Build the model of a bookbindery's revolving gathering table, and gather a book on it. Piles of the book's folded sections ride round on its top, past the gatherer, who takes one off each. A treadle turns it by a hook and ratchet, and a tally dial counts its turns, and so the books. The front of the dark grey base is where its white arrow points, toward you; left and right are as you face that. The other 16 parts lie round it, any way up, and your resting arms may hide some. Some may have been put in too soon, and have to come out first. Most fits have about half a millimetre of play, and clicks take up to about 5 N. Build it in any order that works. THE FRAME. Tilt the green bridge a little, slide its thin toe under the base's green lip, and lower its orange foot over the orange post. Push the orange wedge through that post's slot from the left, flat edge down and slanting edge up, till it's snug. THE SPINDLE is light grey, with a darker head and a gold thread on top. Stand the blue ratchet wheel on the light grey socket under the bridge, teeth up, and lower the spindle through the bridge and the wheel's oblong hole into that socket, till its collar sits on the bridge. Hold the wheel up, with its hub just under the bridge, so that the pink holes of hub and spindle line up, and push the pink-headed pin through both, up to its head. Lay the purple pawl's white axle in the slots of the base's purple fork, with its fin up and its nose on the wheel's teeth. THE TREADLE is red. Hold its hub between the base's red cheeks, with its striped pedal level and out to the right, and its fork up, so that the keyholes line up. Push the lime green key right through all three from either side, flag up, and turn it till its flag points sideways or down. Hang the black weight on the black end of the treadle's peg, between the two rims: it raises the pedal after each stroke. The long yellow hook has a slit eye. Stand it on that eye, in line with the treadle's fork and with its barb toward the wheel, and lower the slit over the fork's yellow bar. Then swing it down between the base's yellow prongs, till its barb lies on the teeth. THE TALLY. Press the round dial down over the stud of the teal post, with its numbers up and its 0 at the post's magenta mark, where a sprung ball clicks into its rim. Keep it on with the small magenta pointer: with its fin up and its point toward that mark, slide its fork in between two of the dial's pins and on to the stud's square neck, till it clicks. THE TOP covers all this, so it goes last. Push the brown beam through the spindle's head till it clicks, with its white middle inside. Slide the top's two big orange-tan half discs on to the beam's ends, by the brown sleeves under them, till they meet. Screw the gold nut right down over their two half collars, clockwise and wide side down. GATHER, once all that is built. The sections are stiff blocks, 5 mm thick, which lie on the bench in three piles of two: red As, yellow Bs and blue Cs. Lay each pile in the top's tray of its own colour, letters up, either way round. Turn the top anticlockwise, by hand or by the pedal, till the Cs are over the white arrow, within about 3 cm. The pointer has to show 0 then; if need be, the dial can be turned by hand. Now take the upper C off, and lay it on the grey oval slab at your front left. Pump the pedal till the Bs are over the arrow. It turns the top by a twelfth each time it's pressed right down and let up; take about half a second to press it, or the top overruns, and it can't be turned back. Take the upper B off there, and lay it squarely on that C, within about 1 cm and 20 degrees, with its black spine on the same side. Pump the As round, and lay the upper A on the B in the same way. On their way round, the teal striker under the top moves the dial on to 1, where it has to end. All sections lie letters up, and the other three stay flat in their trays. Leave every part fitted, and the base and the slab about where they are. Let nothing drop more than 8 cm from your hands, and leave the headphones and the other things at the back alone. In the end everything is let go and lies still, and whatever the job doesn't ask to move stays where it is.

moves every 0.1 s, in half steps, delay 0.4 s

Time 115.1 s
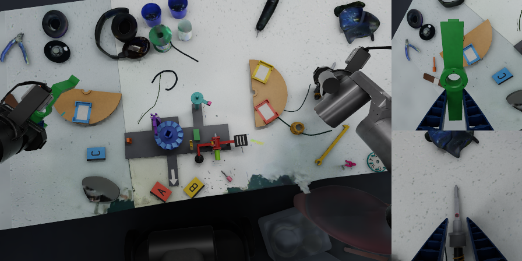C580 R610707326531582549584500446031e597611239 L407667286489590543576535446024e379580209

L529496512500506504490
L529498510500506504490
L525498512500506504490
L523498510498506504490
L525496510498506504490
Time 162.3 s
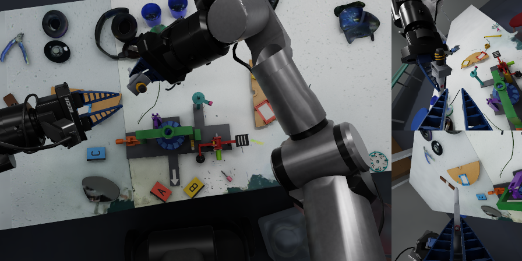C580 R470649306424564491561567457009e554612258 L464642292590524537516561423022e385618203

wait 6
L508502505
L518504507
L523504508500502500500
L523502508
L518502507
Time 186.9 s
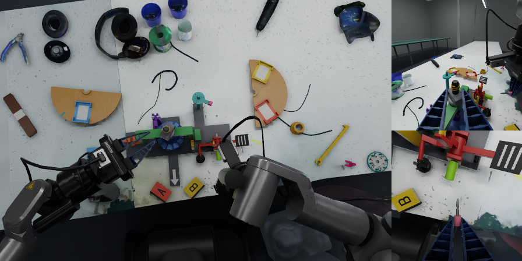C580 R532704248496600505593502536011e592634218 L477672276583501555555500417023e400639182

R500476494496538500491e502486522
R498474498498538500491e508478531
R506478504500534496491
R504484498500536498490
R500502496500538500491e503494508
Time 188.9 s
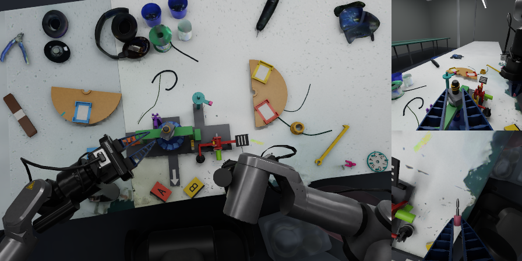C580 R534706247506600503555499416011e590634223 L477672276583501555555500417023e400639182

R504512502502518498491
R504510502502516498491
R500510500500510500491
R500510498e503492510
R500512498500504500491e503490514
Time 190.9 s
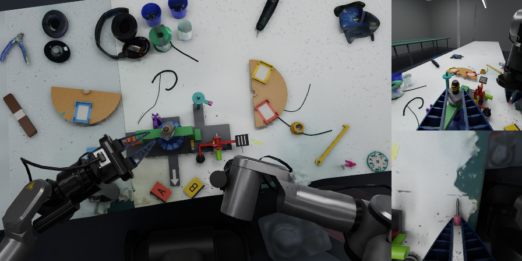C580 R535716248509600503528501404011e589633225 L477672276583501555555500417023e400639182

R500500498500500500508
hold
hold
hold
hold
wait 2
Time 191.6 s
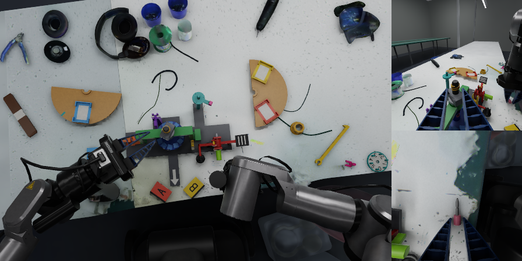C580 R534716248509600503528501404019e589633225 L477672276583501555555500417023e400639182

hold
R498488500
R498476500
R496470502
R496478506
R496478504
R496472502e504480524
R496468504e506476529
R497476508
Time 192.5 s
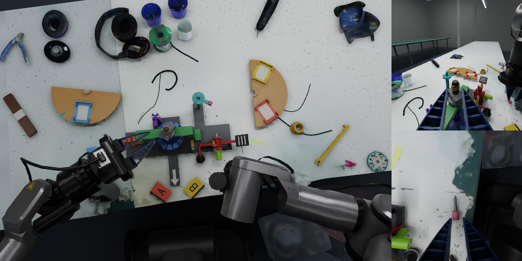C580 R534712247509600503528500404019e590632226 L477672276583501555555500417023e400639182

R498490504
hold
hold
hold
hold
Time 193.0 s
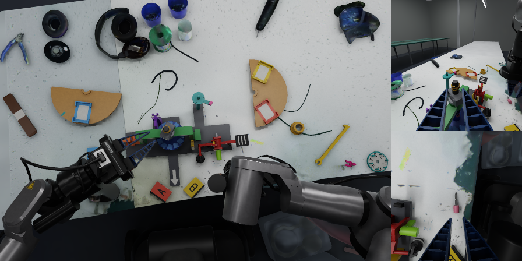C580 R534707247509600503528500404019e590629230 L477672276583501555555500417023e400639182

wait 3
R487486547506504504500e491494517
R455448649517516511500e470480554
R427402723528524522500e452464581
R432400690526518522500e459464567
R467446590513508511500e480480533
R489486519
hold
hold
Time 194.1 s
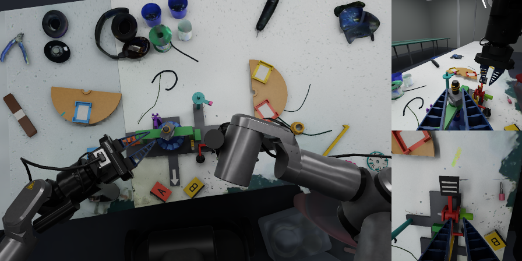C580 R524694276500599514516514402019e585625239 L477672276583501555555500417023e400639182

hold
R476498500491500509500e489500507
R426488501476502528500e471500518
R387468510467506544500e454498529
R401462513473508538500e458496525
R455478513491506517500e479498512
R490496505
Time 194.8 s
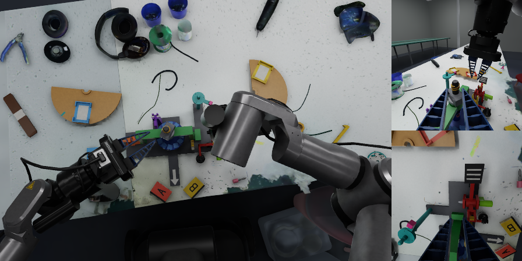C580 R518690282492599512513513402019e581623243 L477672276583501555555500417023e400639182

hold
hold
hold
hold
L504504498e502502502
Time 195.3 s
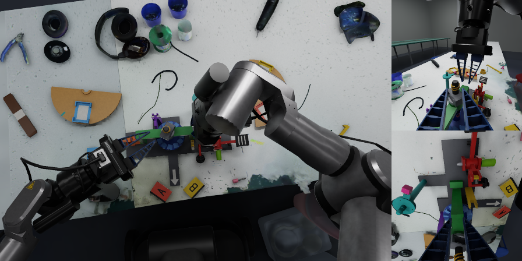C580 R503685283473596498508501400019e575622247 L477672276583501555555500417023e400639182

L515514491498504502500e506504500
L530528480494508506500e510508501
L542540469491510507500e516512501
L553550462491512509500e520514499
L564558455489514511500e524518500
L566562451487514513500e526518500
L568562449489516515500e530518500
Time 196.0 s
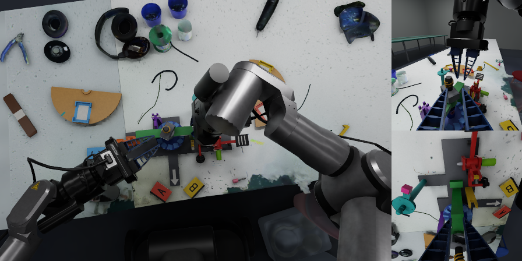C580 R502685283472596498508501400019e575623247 L481676273585505552552499415023e401640183

L570560447491516515500e532520500
L570558449493514516500e532518500
L566554451495512516500e532518500
L564548455495512516500e532516500
L559542458497510514500e532516500
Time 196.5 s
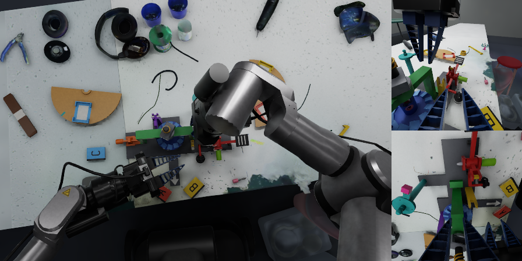C580 R502685283472596498508501400019e575623247 L497692261589521539541496409023e408644182

L555532466501508512500e532514500
L548528469501508512500e528512500
L542520475501506510500e526510500
L535514483502504506500e520508499
L527508488502504504500e516506501
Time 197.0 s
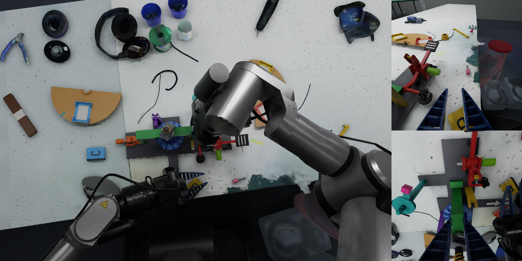C580 R502685283472596498508501400019e575623247 L513705249589536529532497405023e416648182

L515506493e510504501
L506500496e504502500
L502500498
hold
hold
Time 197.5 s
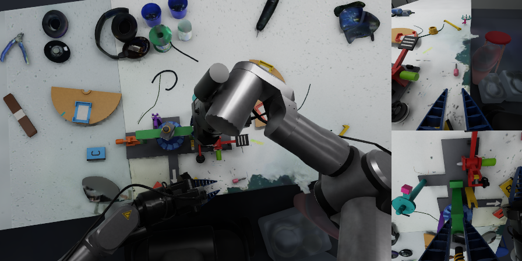C580 R502685283472596498508501400019e575623247 L521710244587542526528500404023e421650182

hold
L512506501
L522510504
L525510508
L522510508
L516508505502502500500
L514506505e507500521
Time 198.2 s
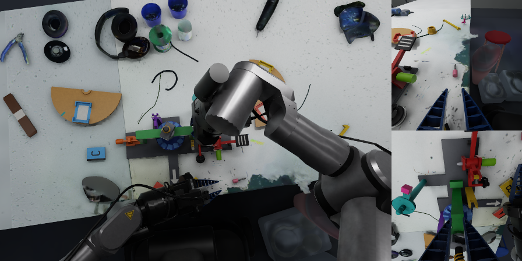C580 R502685283472596498508501400019e575623247 L523711244587542525528500404023e422651183

L516506505e504500522
L514508505
L512506505
L512504505
L512504505500502500500
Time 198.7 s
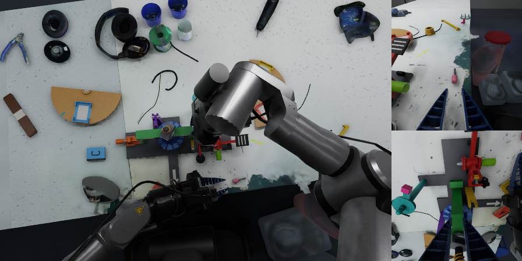C580 R502685283472596498508501400019e575623247 L528713246587542525527501404023e426652186

L510504505
L510504503
L508504503
L508502503e497498518
L508502503e495496520
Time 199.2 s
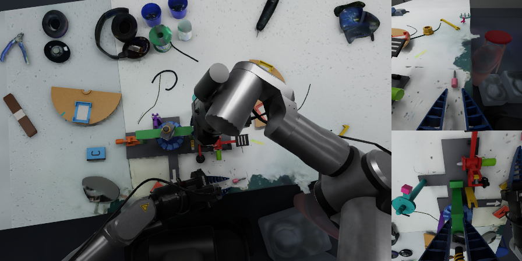C580 R502685283472596498508501400019e575623247 L531714246588542524526501404023e428652189

L506506502
L506506502
L508504503
L508502505
L508502505
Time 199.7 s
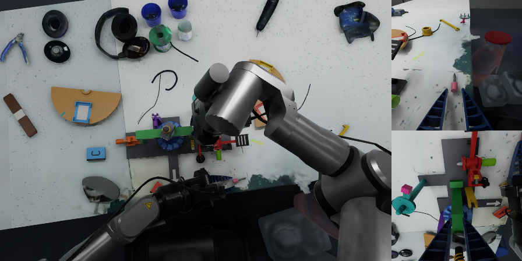C580 R502685283472596498508501400019e575623247 L533715247588542524526501403023e429652192

L508502505e501498516
L506504504e497496518
L500504502
hold
hold
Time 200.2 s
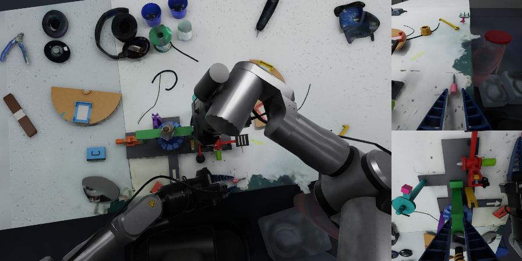C580 R502685283472596498508501400019e575623247 L535716247588542524526500403023e431652193

hold
hold
L500500500500500500477
L500500500500500500477
L500500500500500500490
L500500500500500500490
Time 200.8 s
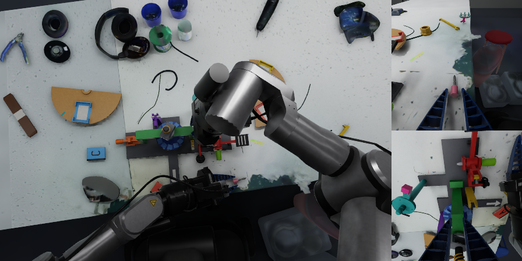C580 R502685283472596498508501400019e575623247 L535716248588542524526501403023e430652195

L500500500500500500490
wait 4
L500488500
L500476500
L502480500
L502480500
L500476500
L500480500
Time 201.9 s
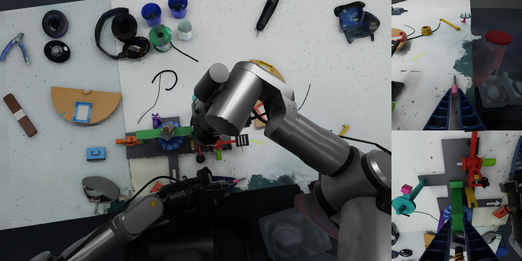C580 R502685283472596498508501400019e575623247 L535716248588542524527500404011e430651195

L500492498e491494513
Le495496512
hold
hold
hold
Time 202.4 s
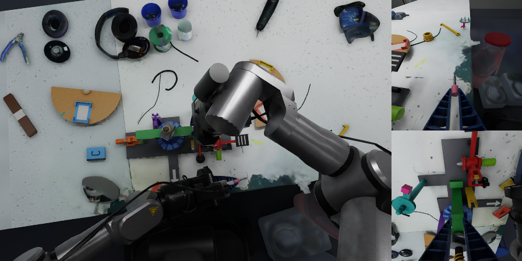C580 R502685283472596498508501400019e575623247 L535710248588542524526500404011e425650198

L496492506500496498490e494498498
L479468516505488492490e475496486
L454440529509478487490e450488470
L431418537509472483490e433482459
L417404536509468481490e427474453
L411400532509466483490e427466451
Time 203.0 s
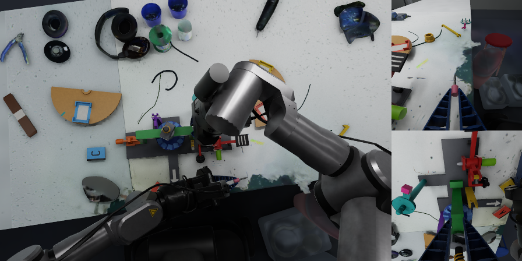C580 R502685283472596498508501400019e575623247 L534708249588540526528501404011e422649198

L416410520507470486490e435464455
L431428511505476490490e451468462
L458456505502486494490e472480474
L484484501e491492485
L496498500
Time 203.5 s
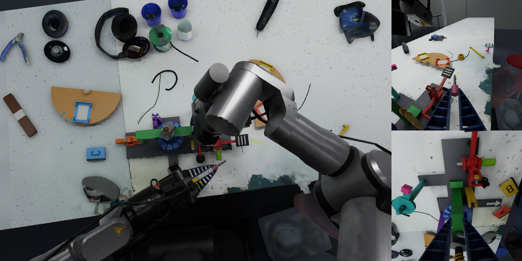C580 R502685283472596498508501400019e575623247 L517687257583525550551503414011e408644188

hold
hold
hold
L470524522496484502490e503502490
L395580558485448507490e515508459
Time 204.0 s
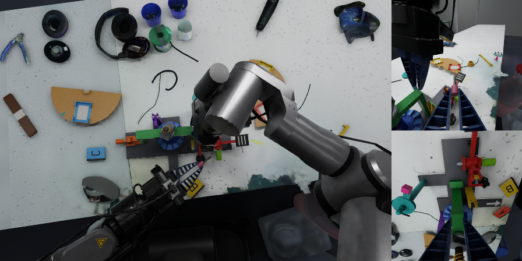C580 R502685283472596498508501400019e575623247 L508677259578519560561502420011e401640182

L329628566479424512490e527512432
L345616533481438513490e525510438
L425556507489472507490e512504471
L484512501496492502490
hold
hold
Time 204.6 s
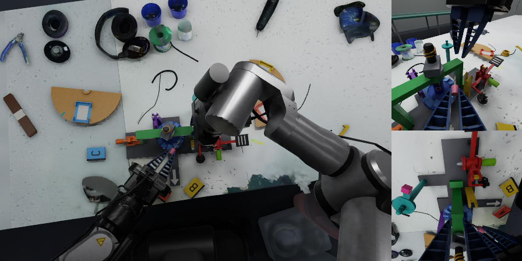C580 R502685283472596499508501400019e575623247 L485694269550530581585500447011e404641176

hold
hold
R500504500500498500520
R498510500500498500520
R498514500500500500511
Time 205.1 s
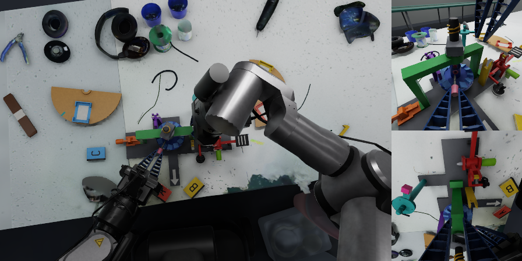C580 R502685283472596499508501400019e575623247 L479698269543533584589500454011e405641172

R498512500
R498510498
R498510498
R500510500
R500510500
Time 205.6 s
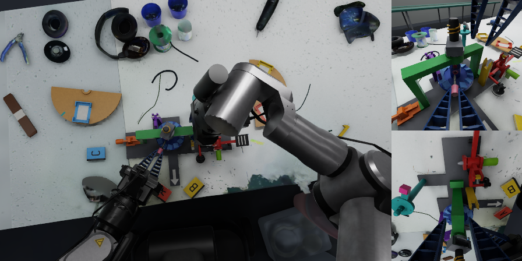C580 R502686283472596499509501400038e575623247 L479698269543533584589500454011e405641172

R498510500
R498510498
R498510498
R498512500
R498512500
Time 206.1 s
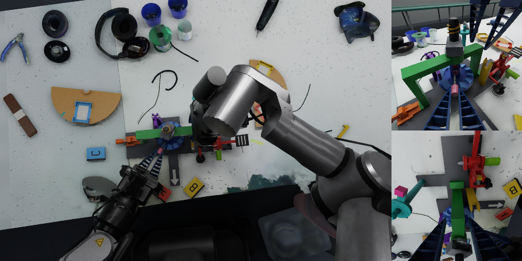C580 R501688283472596499509501400038e574624246 L479698269543533584589500454011e405641172

R500510498
R500508498
R500504500
hold
hold
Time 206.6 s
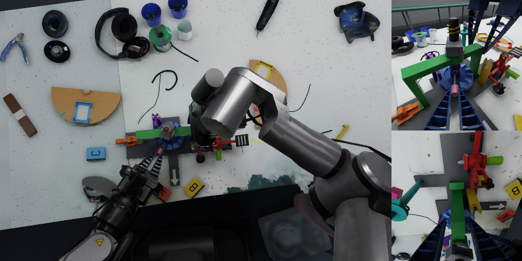C580 R501691283472596499509501400038e573625246 L479698269543533584589500454011e405641172

hold
R502500500500500500471
R500500500500500500472
R500500500500500500484
R500500500500500500487
R500500500500500500487
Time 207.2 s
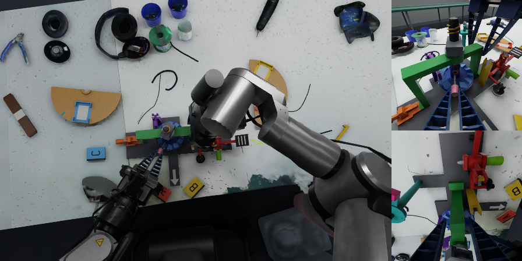C580 R501691283472596498509501400032e573625246 L479698269543533584589500454011e405641172

R500500500500500500487
hold
hold
hold
hold
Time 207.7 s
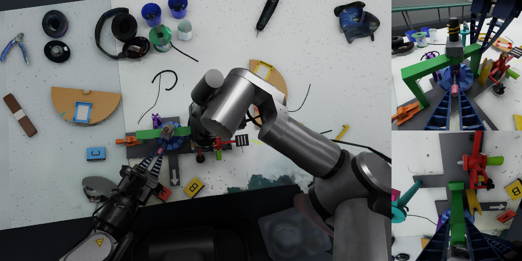C580 R501691283472596498509501400024e573625246 L479698269543533584589500454011e405641172

L502500504502502498490
L504500506
L501504508
L503502508
L503498508
L503496508
L502490506
L500486502
L500484502
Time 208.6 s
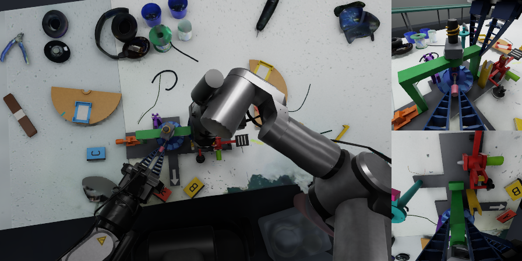C580 R501692283472596498509501400024e573625246 L480698271544532584589500454011e406642173

L500484502
L500490502
L500496502
hold
hold
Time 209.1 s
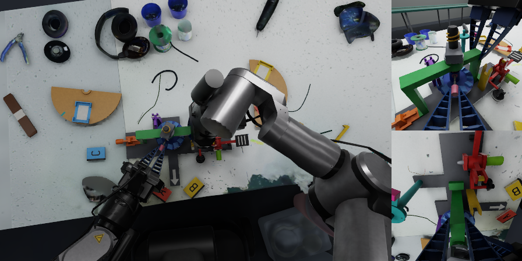C580 R501692283472596498509501400024e573625246 L480696271544533584589500454011e405642174

L500498502504500500490
L502496504
L502500504
L504498506
L503500508
L503500510
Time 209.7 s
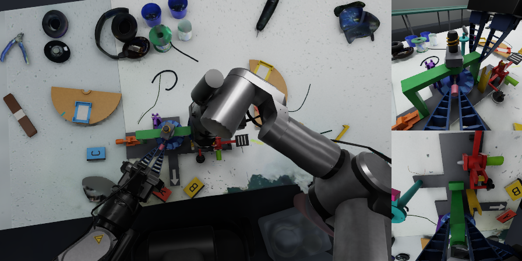C580 R501692283472596498509501400024e573625246 L481695272544531584589501453011e405641174

L503498508
L502498504
hold
hold
hold
